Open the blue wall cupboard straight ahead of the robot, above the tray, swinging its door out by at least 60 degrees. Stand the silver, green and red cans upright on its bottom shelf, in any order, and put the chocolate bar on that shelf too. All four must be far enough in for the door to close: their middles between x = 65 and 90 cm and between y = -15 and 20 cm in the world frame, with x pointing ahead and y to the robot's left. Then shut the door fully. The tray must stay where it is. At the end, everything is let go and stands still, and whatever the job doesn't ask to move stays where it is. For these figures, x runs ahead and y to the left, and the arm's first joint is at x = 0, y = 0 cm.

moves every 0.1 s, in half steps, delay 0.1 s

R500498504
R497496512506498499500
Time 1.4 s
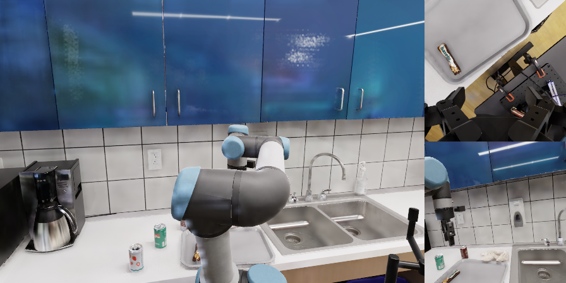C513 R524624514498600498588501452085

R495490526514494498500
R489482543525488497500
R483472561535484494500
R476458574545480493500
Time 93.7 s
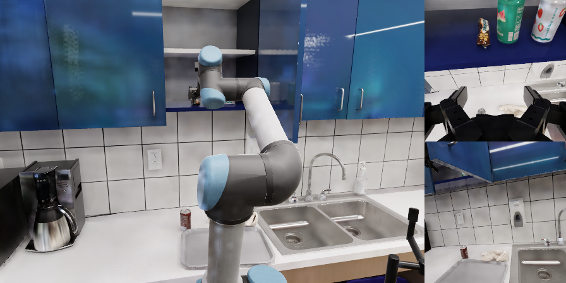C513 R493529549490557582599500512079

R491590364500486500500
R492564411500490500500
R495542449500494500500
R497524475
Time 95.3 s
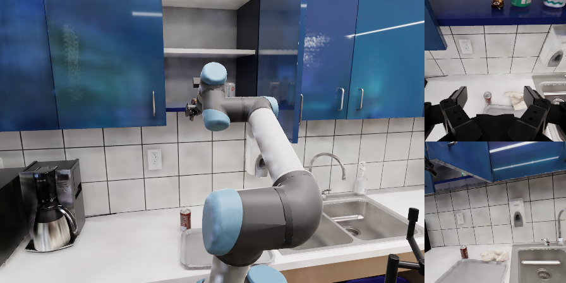C513 R491542528484557581598500519079

R481558599
R471590638
R462622669
R451656692
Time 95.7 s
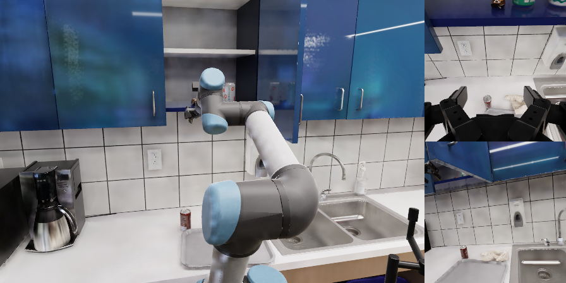C513 R489547538484556581598500519079

R459634654
R455660660496502500500
R450688662
R460656628
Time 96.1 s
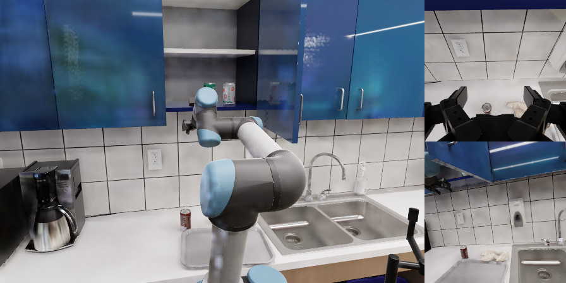C513 R484563558484557581598500519079

R453690634498504500500
R448720629
R457684602
R453714598
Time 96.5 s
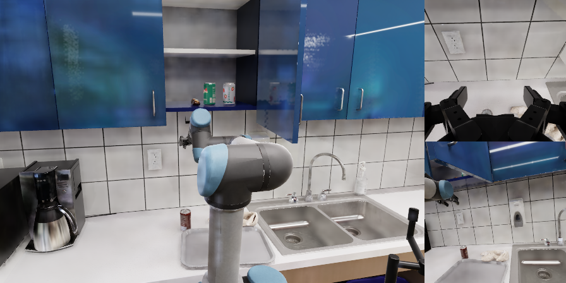C513 R478583574485557581598500518079

R452738587
R463696566
R460720556
R461734542498502500500
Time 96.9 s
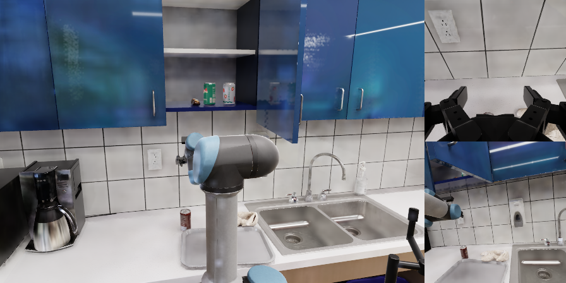C513 R473608584485557581598500518079

R461754528
R472704517
R475704503
R479694490498504500500
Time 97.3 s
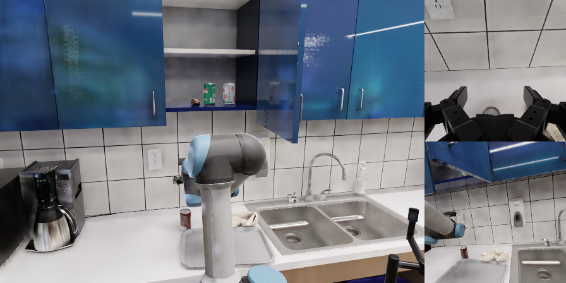C513 R468633588486556581599500517079

R482690482
R486676476
R491650475
R494614477
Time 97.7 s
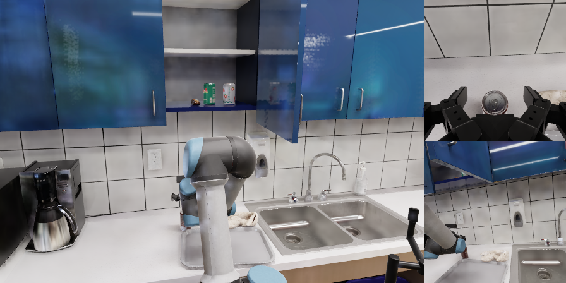C513 R466654587487556582599500516079

R498578484
R499550490
R501532494
R500522498
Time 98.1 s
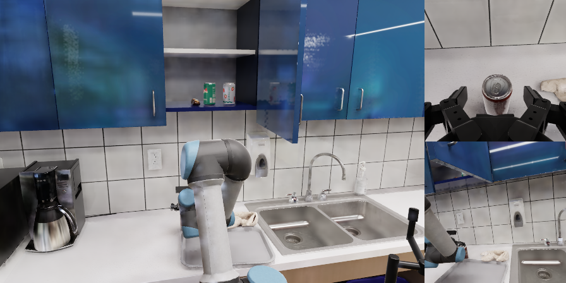C513 R465664585487556582599500516079

R500516500
R502510500
R502504500
hold
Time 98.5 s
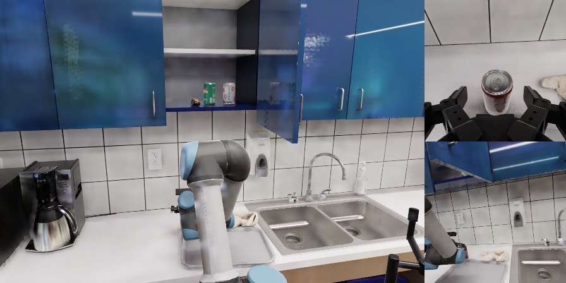C513 R465666584487557581599500516079

hold
R500496502
R500496502
R500496502
R500496502
R500494502
R500494502
R500496502
R499506506500500500506
R499516512500500500506
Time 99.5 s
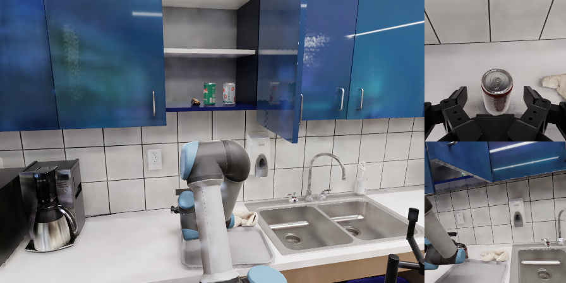C513 R465667584487557581599500515079

R500526516500500500506
R500536518500500500506
R500544520
R498548522
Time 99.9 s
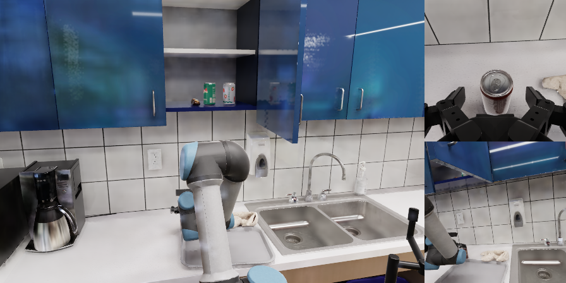C513 R465668586487557581599500515085

R498550522
R498550522
R498550522
R498552522
